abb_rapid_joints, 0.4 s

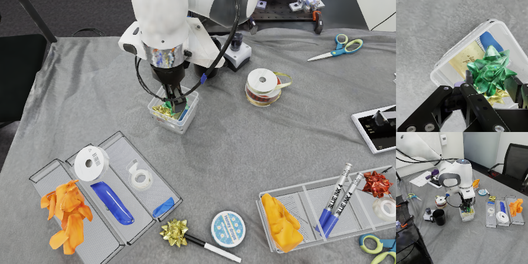R joints -36 35 4 -106 -5 143 37, 544 -352 98, 1 -3 -100, 92 38 0, 45. Camera 908 -279 634, -46 -2 -89, 0 100 -2
MoveAbsJ [-36.4,35.2,3.9,-106.5,-5.1,143.3,37.4], vmax, fine, tool0;
g_MoveTo 45.2;

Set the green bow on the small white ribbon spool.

MoveAbsJ [-33.2,20.7,5.0,-121.0,-3.8,141.7,43.5], vmax, fine, tool0;
g_MoveTo 4.4;
